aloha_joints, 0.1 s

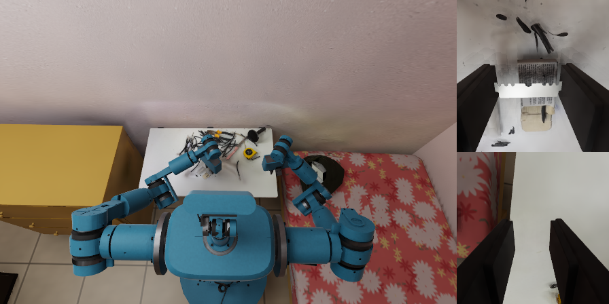R joints 139 -88 44 94 43 -124 49, 426 -256 94, 0 0 -100, -19 98 0, 24. L joints -123 -106 149 -75 -21 106 -18, 466 80 25, -1 1 -100, -72 -69 0, 41. Camera -123 -19 1274, 49 0 -87, 2 -100 1
[-2.148, -1.851, 2.597, -1.313, -0.375, 1.844, -0.305, 0.57, 2.427, -1.532, 0.772, 1.646, 0.743, -2.162, 0.851, 0.33]

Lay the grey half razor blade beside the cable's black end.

[-2.179, -1.861, 2.604, -1.315, -0.404, 1.845, -0.231, 0.52, 2.430, -1.529, 0.773, 1.642, 0.746, -2.164, 0.847, 0.32]
